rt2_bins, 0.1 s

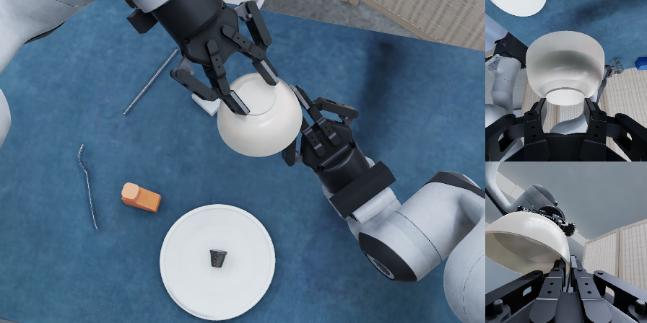R 566 6 320, 34 68 65, 78 -59 21, 5. L 532 59 394, -33 -72 -61, 91 -41 -1, 46. Camera 233 -22 1090, 28 9 -96, 30 -95 0

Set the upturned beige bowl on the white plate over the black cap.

0 128 128 128 128 128 128 255 128 128 128 128 128 128 238
